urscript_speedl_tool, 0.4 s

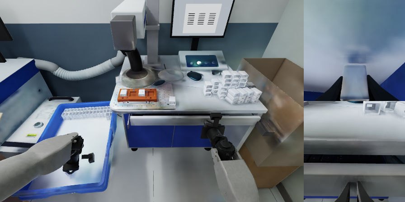R 280 578 527, 0 25 97, 100 0 1, 9. L -415 754 367, -34 93 -11, 31 0 -95, 33. Base. Camera 800, 0 64 77, 100 0 0

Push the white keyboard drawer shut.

speedl(in_tool([0.003, 0.000, 0.012, 0.00, 0.00, 0.00]), a=5) # right
rq_move(229) # right
speedl(in_tool([-0.004, -0.002, 0.025, -0.01, -0.05, 0.00]), a=5) # left
rq_move(192) # left
set_base([0.000, 0.000, 0.000])
